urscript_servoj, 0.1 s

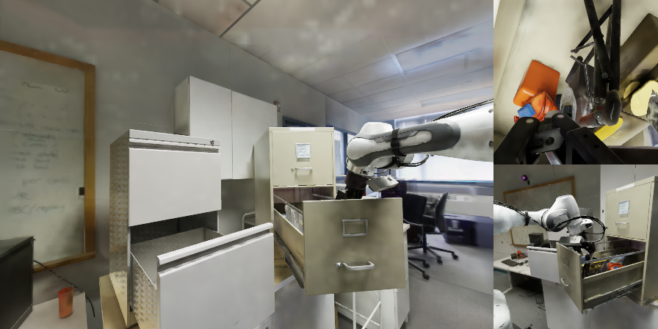R joints -20 -31 -10 -125 1 118 -24, 423 -239 353, 40 -9 -91, 11 99 -5, 70. Camera 46 516 538, 80 -59 3, -59 -80 -2
servoj([-0.3406, -0.5440, -0.1732, -2.1844, 0.0094, 2.0515, -0.4200])
rq_move(54)

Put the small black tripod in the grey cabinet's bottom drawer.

servoj([-0.3404, -0.5431, -0.1718, -2.1833, 0.0083, 2.0509, -0.4172])
rq_move(67)
